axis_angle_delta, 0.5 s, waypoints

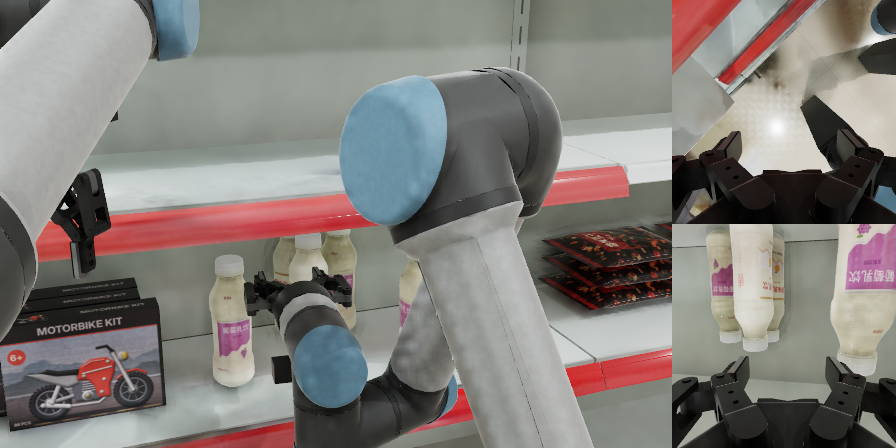R 542 -41 174, 99 -13 -3, 13 99 0, 67. L 322 270 316, -1 -1 -100, -65 -76 1, 85. Camera -487 257 610, 89 -32 -32, -34 -94 0

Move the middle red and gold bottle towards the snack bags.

right position: 4.9 -5.5 0.4; rotation: -0.04 -0.68 -0.73 0.8; gripper: 6.8
left position: 0.0 0.0 0.0
